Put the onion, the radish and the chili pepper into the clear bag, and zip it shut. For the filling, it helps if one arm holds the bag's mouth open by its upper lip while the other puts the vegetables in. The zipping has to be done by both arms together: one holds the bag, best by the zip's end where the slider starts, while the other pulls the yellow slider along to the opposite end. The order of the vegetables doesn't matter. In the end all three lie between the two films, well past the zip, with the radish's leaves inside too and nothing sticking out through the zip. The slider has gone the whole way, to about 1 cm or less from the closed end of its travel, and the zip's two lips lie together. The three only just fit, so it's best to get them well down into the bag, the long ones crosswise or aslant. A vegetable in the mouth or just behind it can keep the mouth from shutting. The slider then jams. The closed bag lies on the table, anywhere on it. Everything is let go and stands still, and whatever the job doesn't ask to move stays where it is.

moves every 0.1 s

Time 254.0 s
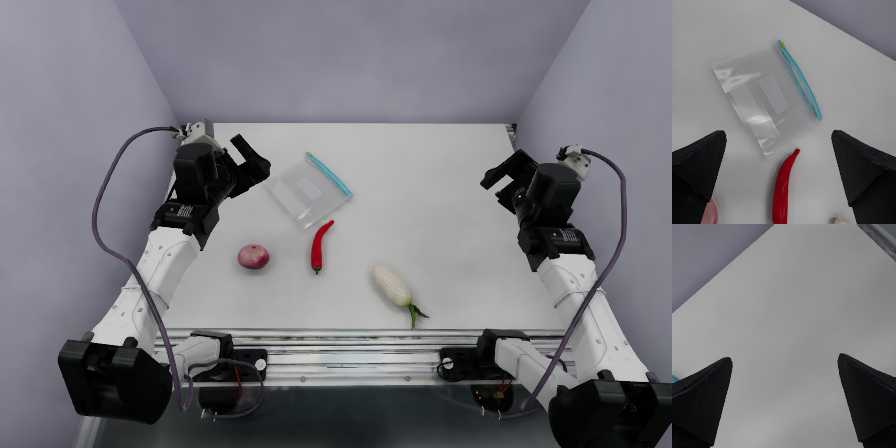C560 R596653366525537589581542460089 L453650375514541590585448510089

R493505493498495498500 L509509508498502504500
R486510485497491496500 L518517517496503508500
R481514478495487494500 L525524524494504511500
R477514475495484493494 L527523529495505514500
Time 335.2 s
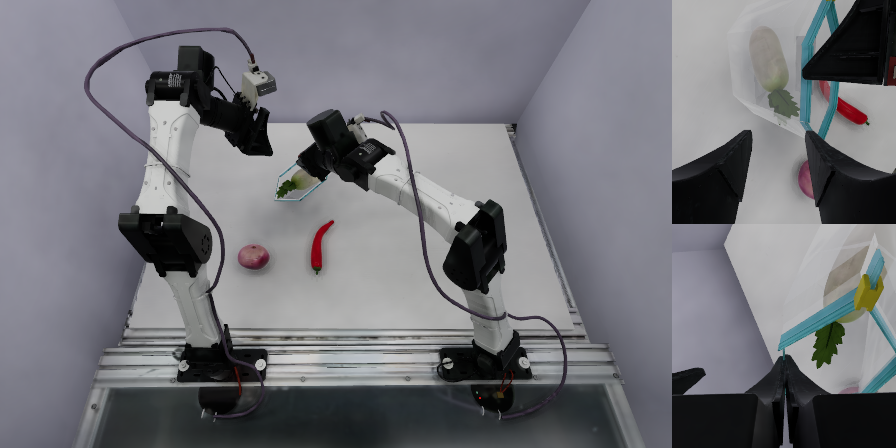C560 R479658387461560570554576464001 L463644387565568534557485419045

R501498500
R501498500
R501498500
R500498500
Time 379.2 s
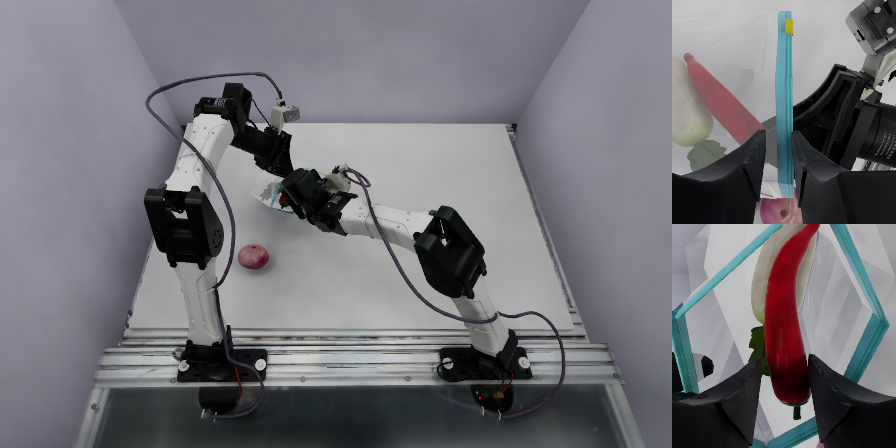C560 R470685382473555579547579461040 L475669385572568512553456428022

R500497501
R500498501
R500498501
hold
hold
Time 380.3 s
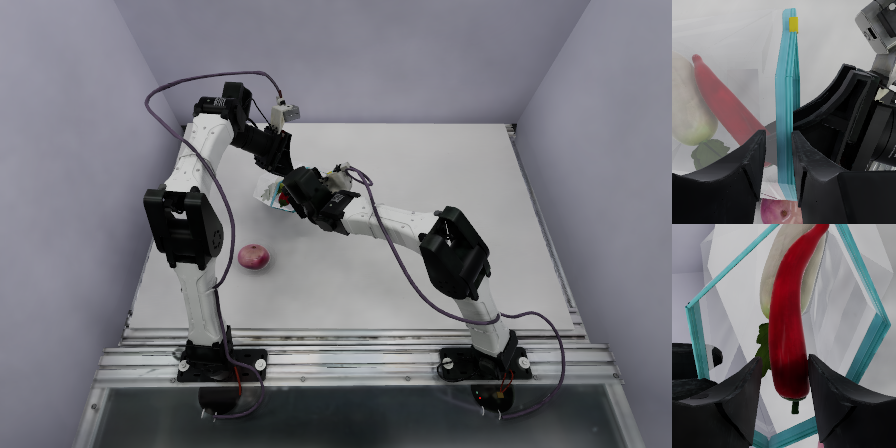C560 R472680380473555579547579461040 L475668385573568513553456428022

R520473462 L500502499
R518485463501499497500 L499503499
R516502466501497492500 L499503501
R512529472502492485505 L498503502
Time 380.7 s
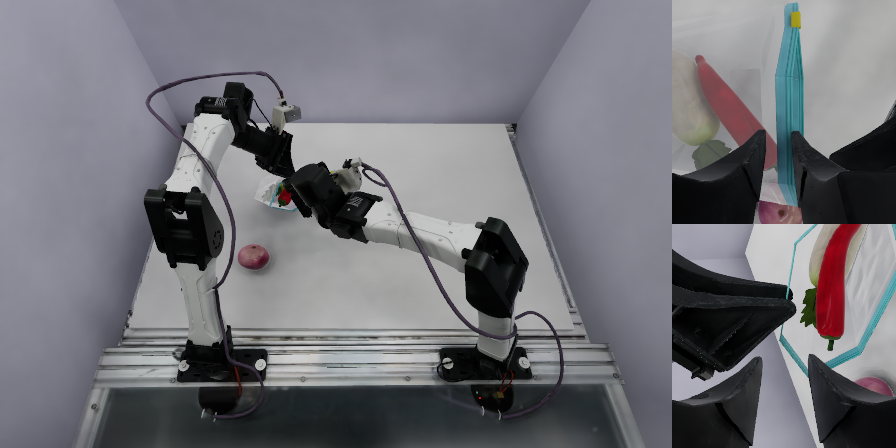C560 R474661370466547582541585468040 L476668384573568512553456428022

R507547475504487479505 L497502502
R502553477506483475508 L498502502
R499549477509480475500 L498502502
R496541476510478477506 L498502502
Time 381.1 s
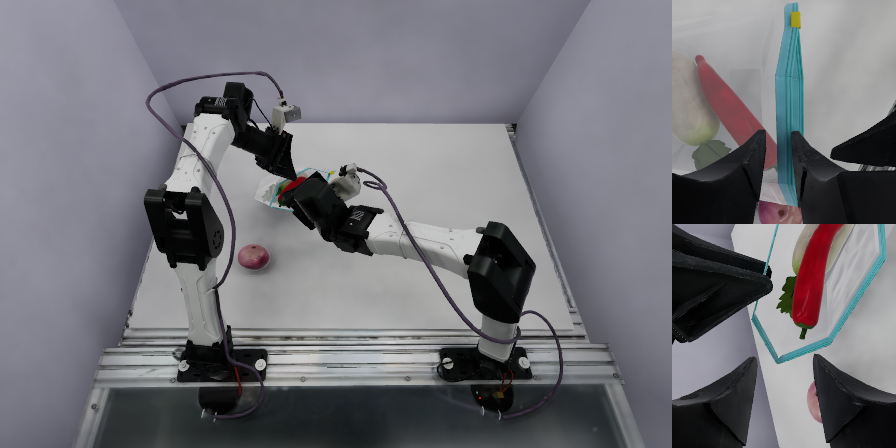C560 R475668364463545581557580481048 L476668384573568512553456428022

R495538475511477478500 L499502502
R494536475511477478506 L499502502
R493537474511476477505 L500502501
R493539474511476477507 L500502501
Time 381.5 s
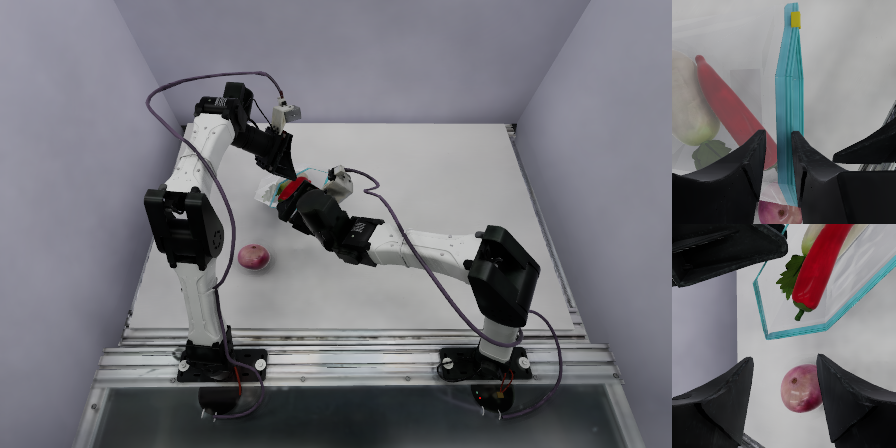C560 R472670359453540579568573503055 L476668384573568512553456428022

R494541474511475477500 L500502501
R494541475511475477506 L500502501
R493541475512475477500 L500502501
R491541475512475477507 L500502501
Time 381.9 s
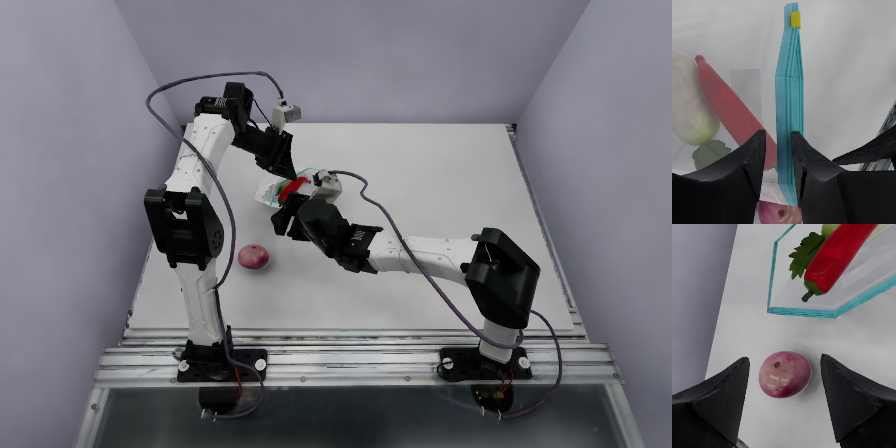C560 R470672354444537574575561527061 L476668384573568512553456428022

R490543474512475477505 L500502501
R490546475511475476508 L500502501
R490551476511475475506 L500502501
R490556477511476475509 L500502501
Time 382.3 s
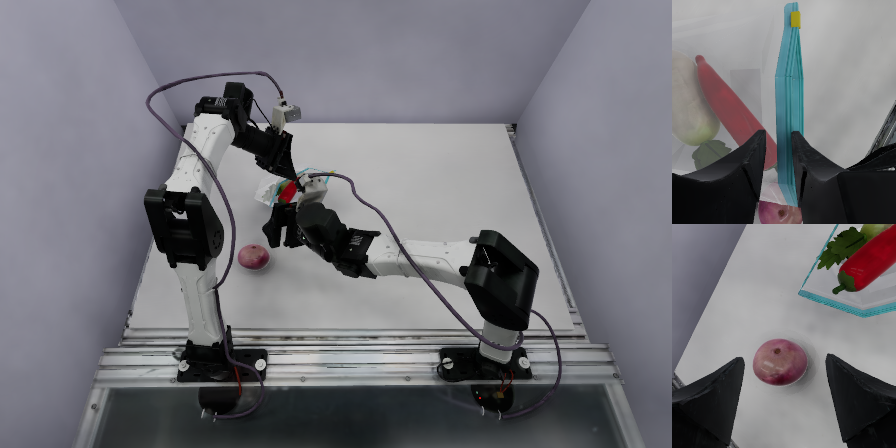C560 R466671349434534567574546549070 L476668384573568512553456428022

R488559478511476474506 L500502501
R486563479511475474508 L500502501
R485564479510475473505
R484558481510476476508
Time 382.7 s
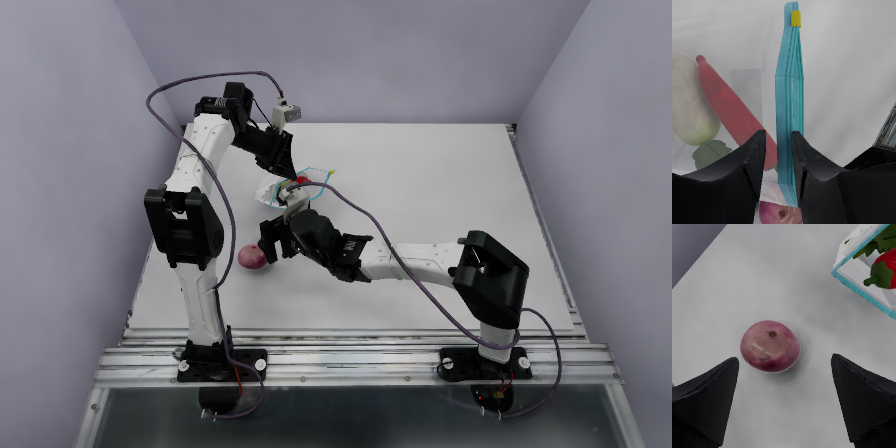C560 R462677345428537558568527568079 L476668384573568512553456427022

R484550483509478478506
R488548483507481480500
R493548486504485482500
R497551487502487482505
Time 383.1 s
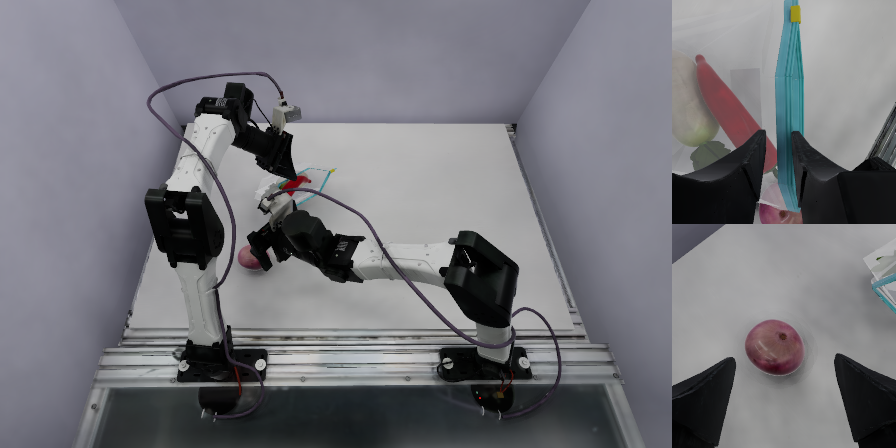C560 R458678343423537552560514579084 L476668384573568512553456428022

R497553487501488482505
R496553487501488482500
R495554486502487482500
R496554485501488483500
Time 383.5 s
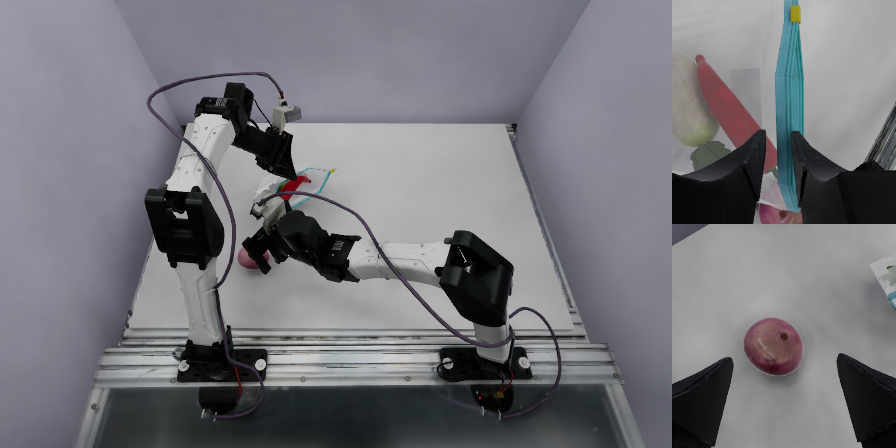C560 R456679342422539548555506584088 L476668384573568512553456428022

R499553487500490484500
R501550488498493486500
R502548490497494487500
R502547491496495488500
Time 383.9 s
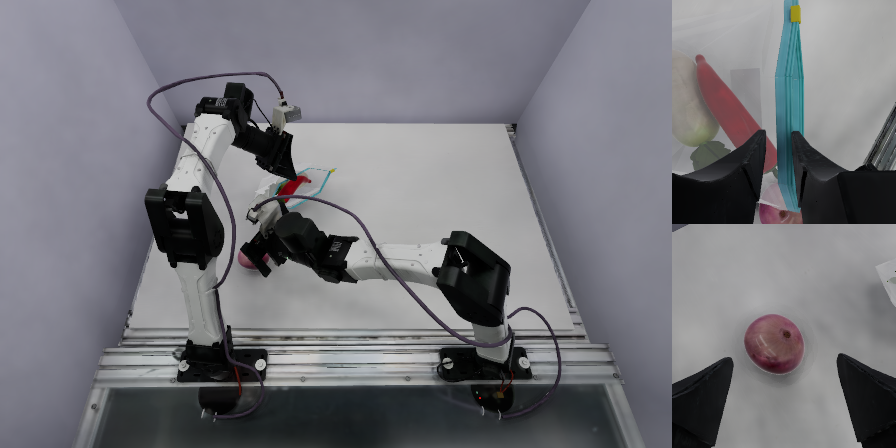C560 R456680341421540546552502586088 L476668384573568512553456428022

R502547491496496489500
R503548491496496489500
R503545492496497489500
R504535493497497491500
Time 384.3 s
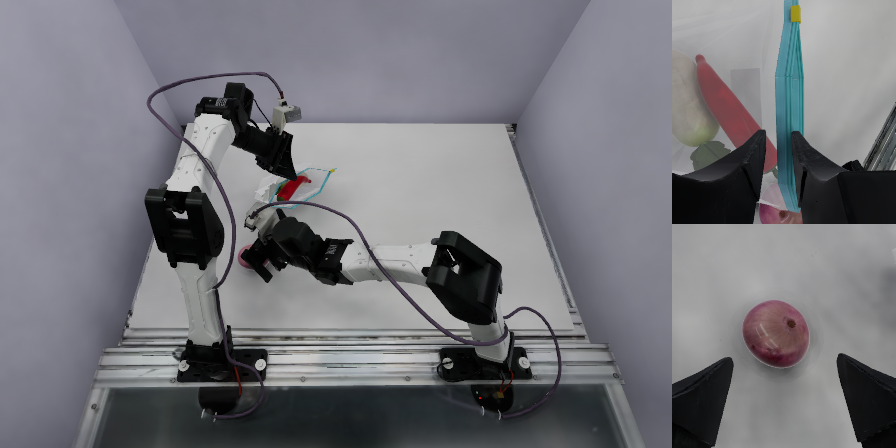C560 R456689340423547543549500587088 L476668384573568512553456428022

R504520495498498495500
R503506498
hold
hold
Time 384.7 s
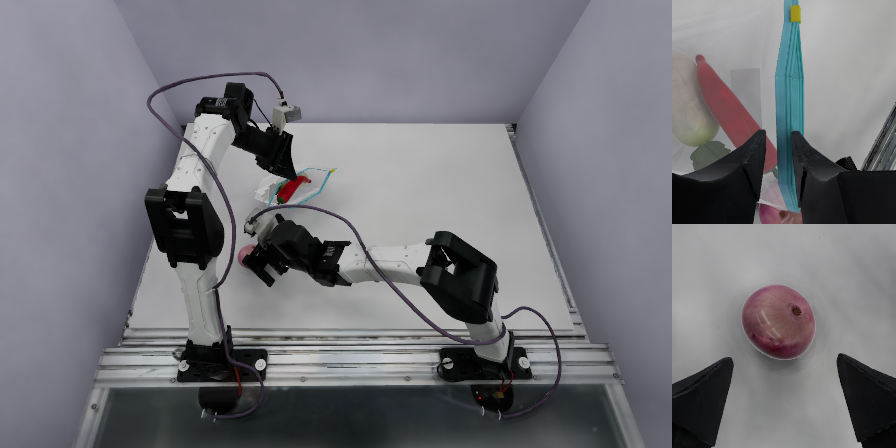C560 R456692339424550541548500588088 L476668384573568512553456428022

R502500501
R502499501
R501497501
R500496502
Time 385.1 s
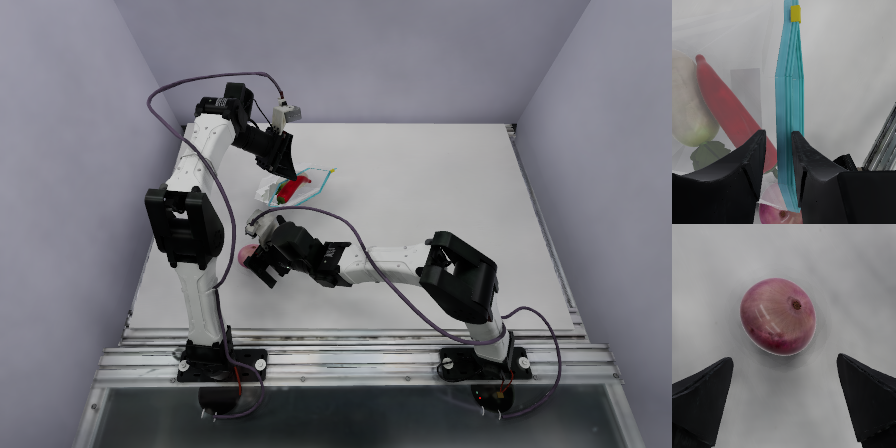C560 R457693338425551541548500588088 L476668384573568512553456428022

R499494502
R498494502
R499494501
R499495501
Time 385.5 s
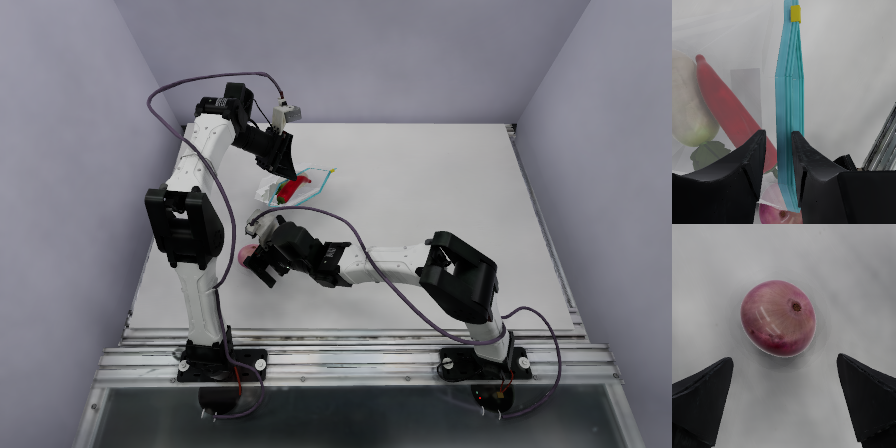C560 R457693339424550541548500588088 L476668384573568512553456428022

R499496501
R500496501
R499496500
R492509502
R485520504
R482525505
R478533508
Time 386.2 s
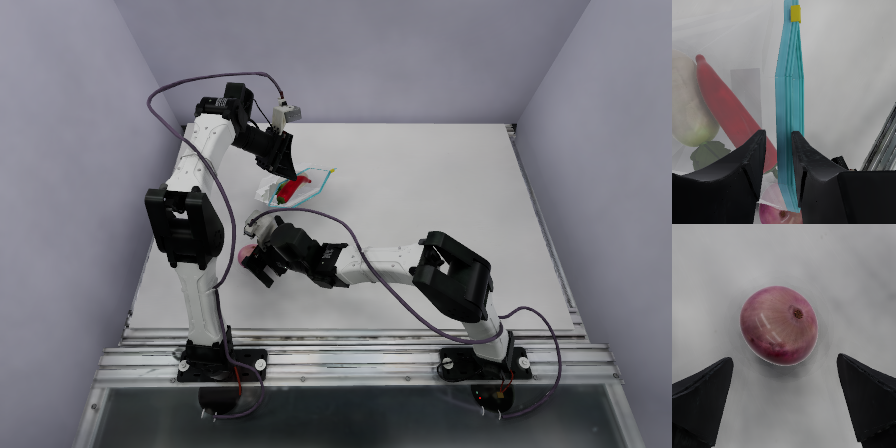C560 R454696340424550541548500588088 L476668384573568512553456428022

R478530508
R477521508
R479515508
R485510506
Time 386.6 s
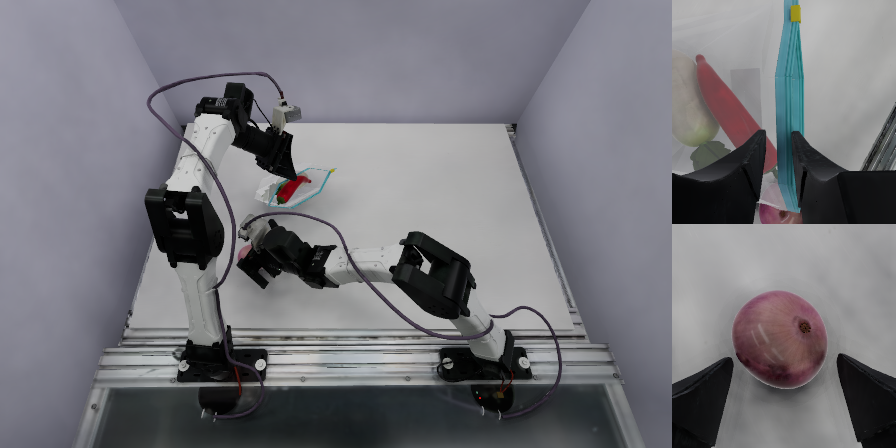C560 R450702341424550541548500588088 L476668384573568512553456428022

R486510505
R488511504
R486512506
R487514506
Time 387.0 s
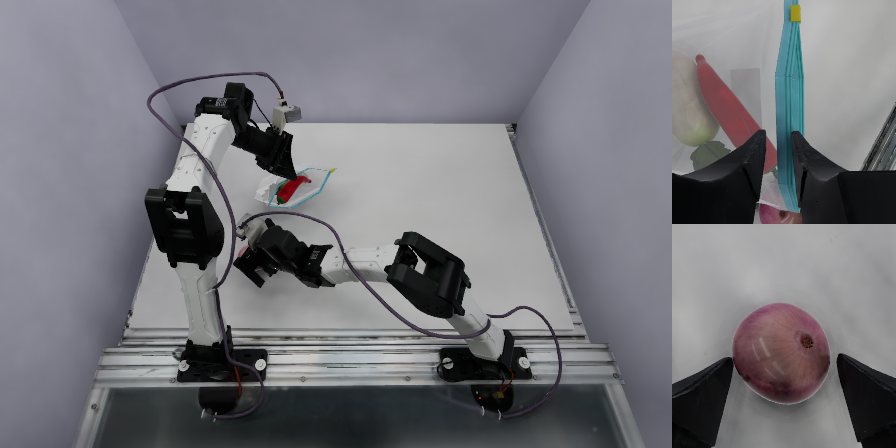C560 R448702342423549541548500588088 L476668384573568512553456428022

R488515505
R488515505
R491513504
R493512504
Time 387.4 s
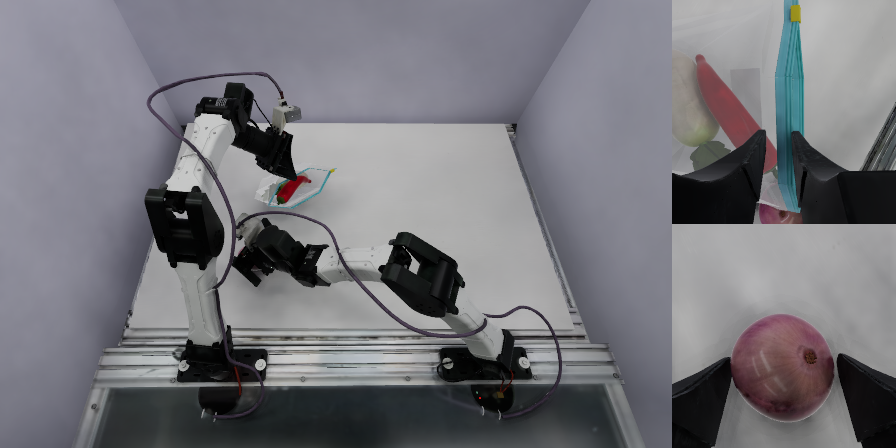C560 R445704343423548542548500588088 L476668384573568512553456428022

R496512502
R496512502499499498494
R496512502499499498494
R496512502499500498488
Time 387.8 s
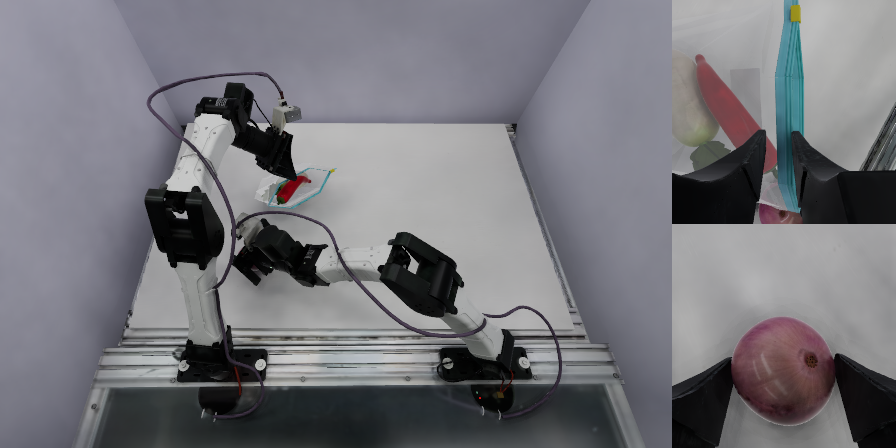C560 R444704344423548541548501588082 L476668384573568512553456428022

R497511500499500498488
R500509499499500498488
R502508500499500498489
R503508500499500498490
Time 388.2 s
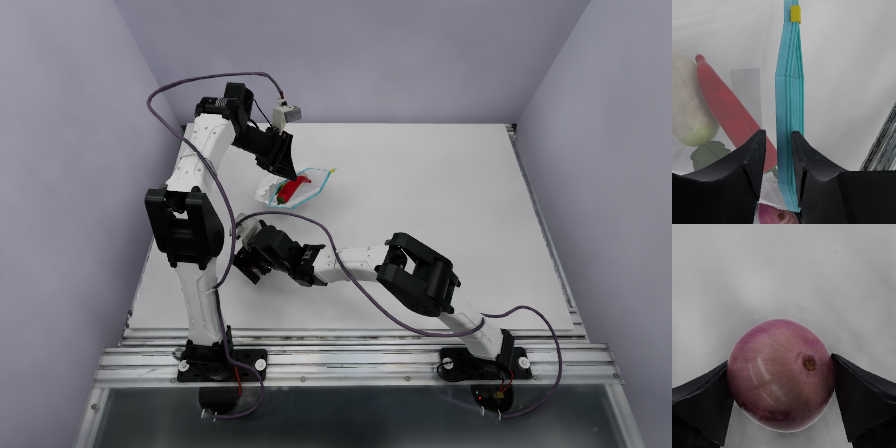C560 R443705344423548541547501588076 L476668384573568512553456428022

R503508499499500498494
R503507498499500498494
R503507498499500498494
R503507499499500498504
R503507499
R503507499
R502507498
R503507498
R503507498
R503507499
R503506499
R503506499
R503506499
R503506499
R502506498
R502506499
R502506499
R503506499
R502506499
R502506499
R502506499
R502505499
R502505499
R502505499
R502505499
R502505499
R502505499
R502505499
R502505499
R502505499
R513489493500502499500
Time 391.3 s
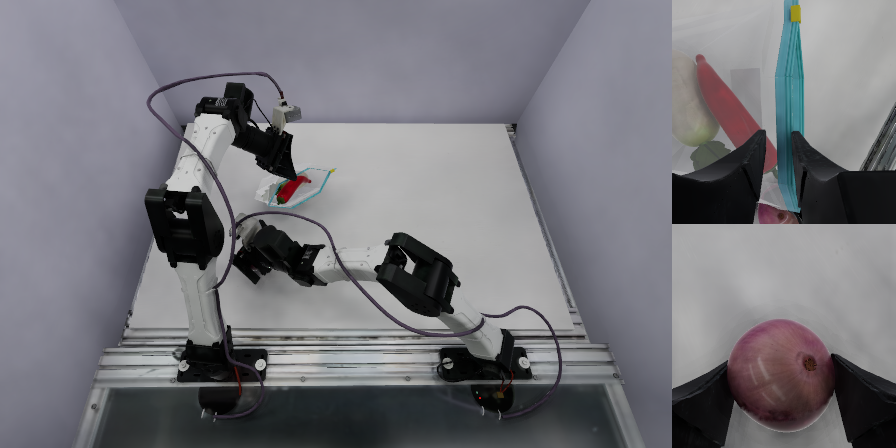C560 R443705344422548541547501588076 L476668384572568512553456428022

R524472487501503500500
R537458488502505501500
R543442490503507502500
R542432505505511507500
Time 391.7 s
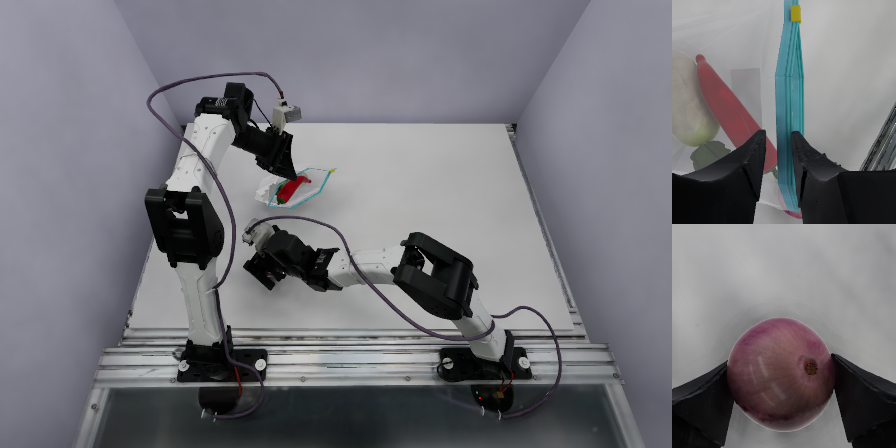C560 R456705339428555542549498587076 L476668384572568512553456428022

R523431511507510512500
R505430515508508516500
R490430515509506518500
R486429515509505519500
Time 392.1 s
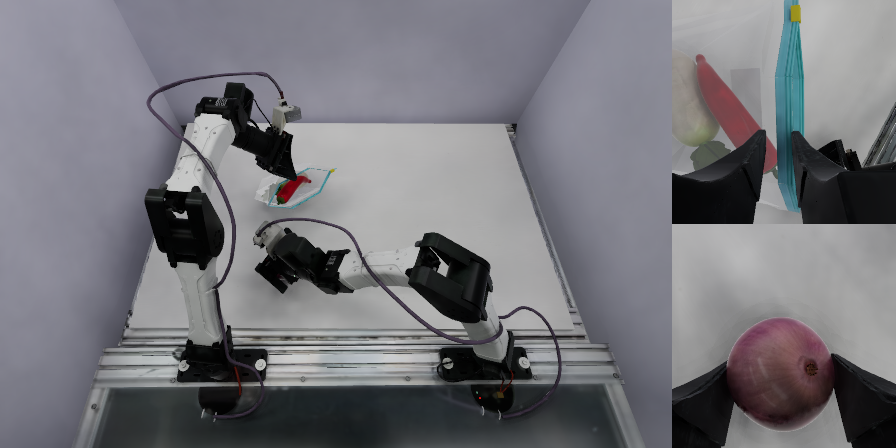C560 R463705338432559544552496585075 L476668384572568512553456428022

R485429515509505519500
R485429515509504519500
R485431513508504519500
R499424519510507520500
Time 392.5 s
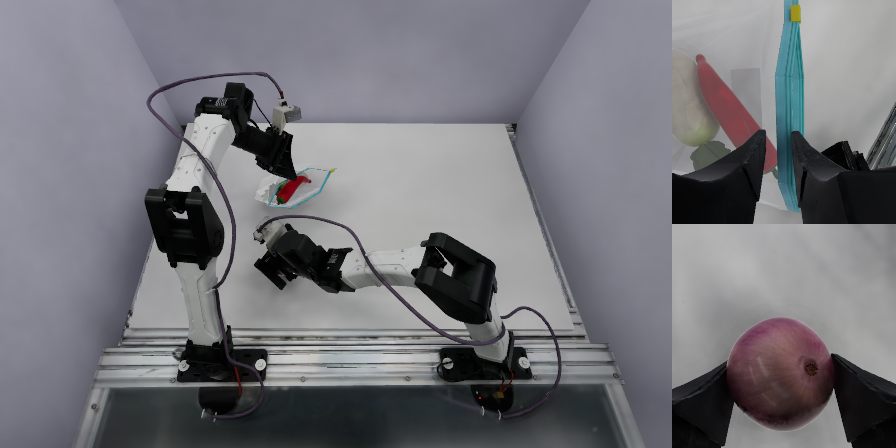C560 R463699340431555548555496584075 L476668384572568512553456428022

R516425527511510520500
R533432534511513518500
R542445537510514515500
R543454536509515513500
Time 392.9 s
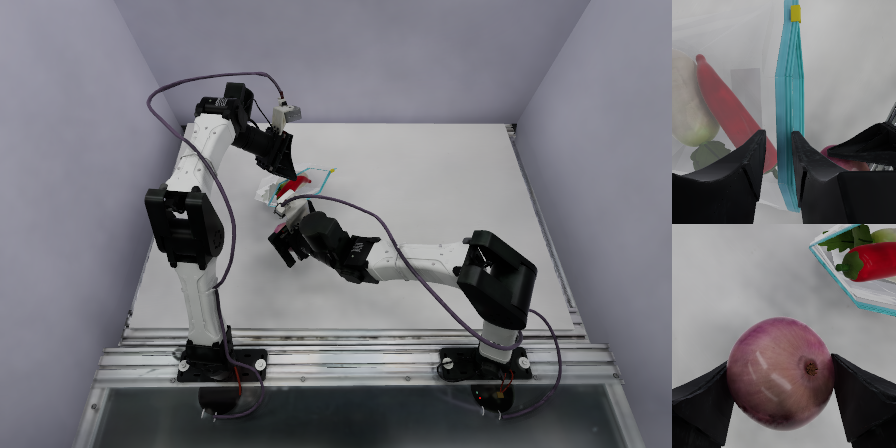C560 R471682348431541559564497577075 L476668384572568512553456428022

R542457533509514512500
R542456531509513512500
R543453532509513512500
R544453533510513512500
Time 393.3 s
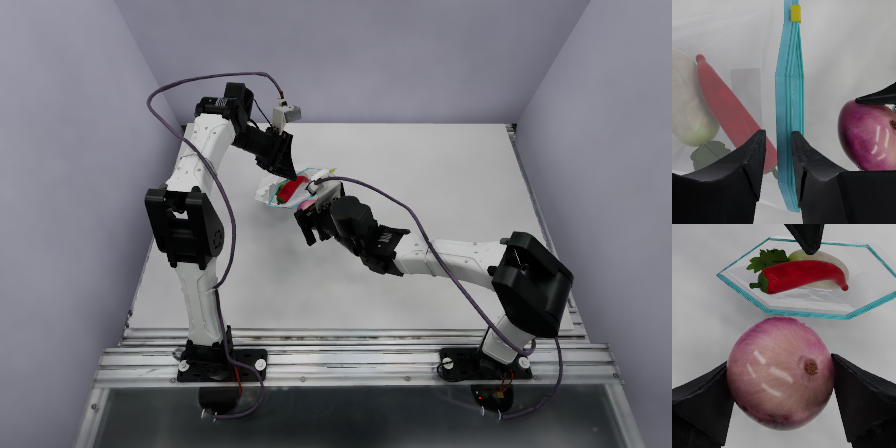C560 R486672358438532572575498566075 L476668384572568512553456428022

R528465523508509509500
R513478511506505507500
R499490502504500504500
R495496499502499503500
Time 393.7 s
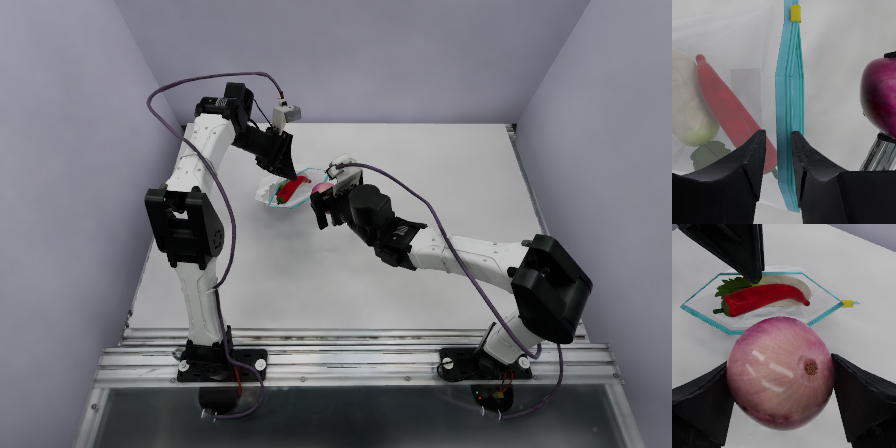C560 R494664365444525579582499558075 L476668384572568512553456428022

R494496498502498503500
R494495498502498503500
R495496498502498502500
R495498498
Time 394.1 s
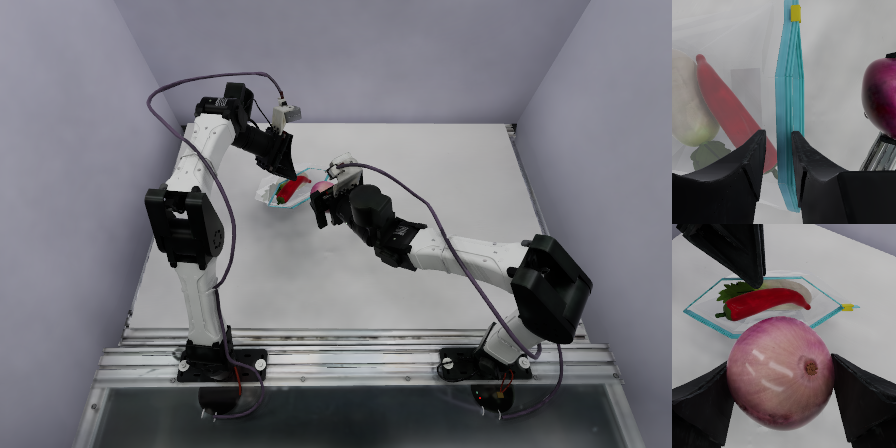C560 R494663365444523579582500558075 L476668384572568512553456428022

R496499498
R497501498
R498502499
R499503499
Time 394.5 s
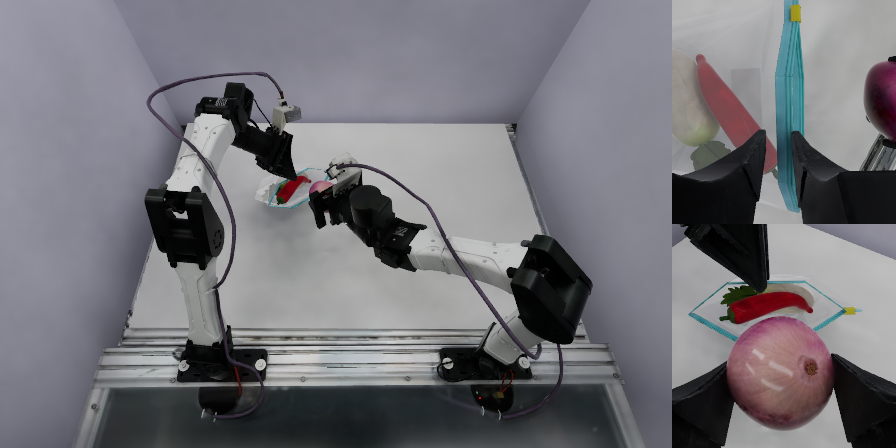C560 R493663365443521579581501558075 L476668384572568512553456428022

R499503499
R500503499
R500503500
R500503500
R500502500
R500502500
R500502500
R500502500
R492507509
R484512517
R476516526500499500500
R471510532
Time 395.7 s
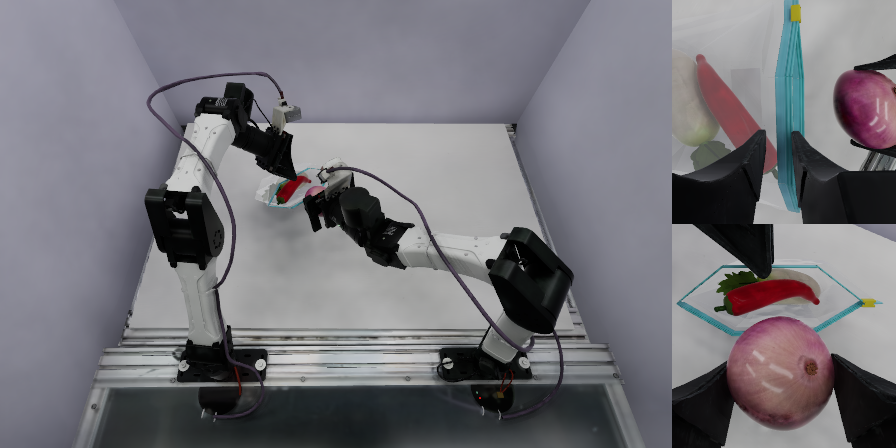C560 R489671367443527577580499560075 L476668384572568512553456428022

R473501530503499505500
R478496529504500506500
R484497526504501506500
R487500524504501505500
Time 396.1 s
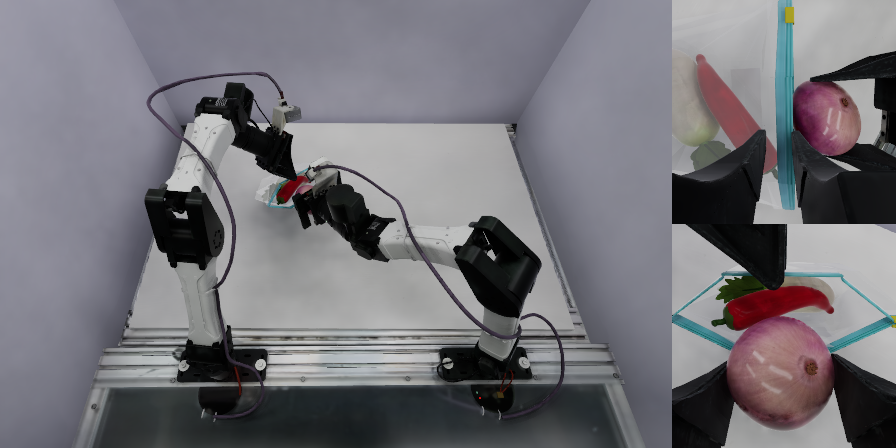C560 R483677372441527576579500561075 L476668384572568512553456428022

R487500523504501505500
R489498522504501505500
R491493520504501505500
R492489519504501505500
